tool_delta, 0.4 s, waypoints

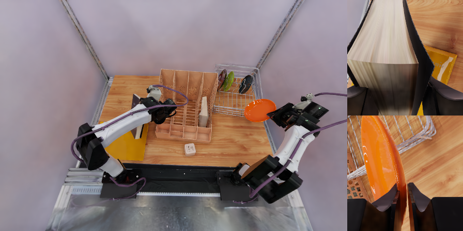R 481 627 375, 14 60 79, 73 47 -49, 7. L -174 632 400, -54 49 68, 81 53 26, 36. Camera 855, -1 86 51, 100 1 0

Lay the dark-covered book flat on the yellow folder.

R346546500522476549493 L415421588533446526464
